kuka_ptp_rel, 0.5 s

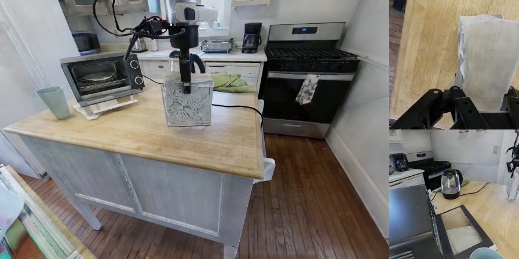R joints -8 7 -16 -124 4 131 33, 503 -221 169, 1 1 -100, 85 52 2, 38. Camera 93 -506 336, 70 46 -55, 52 -85 -4

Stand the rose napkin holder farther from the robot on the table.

PTP_REL {A1 -0.01, A2 -0.06, A3 -0.01, A4 -0.05, A5 -0.09, A6 0.02, A7 0.00}
GRIP(0.0)
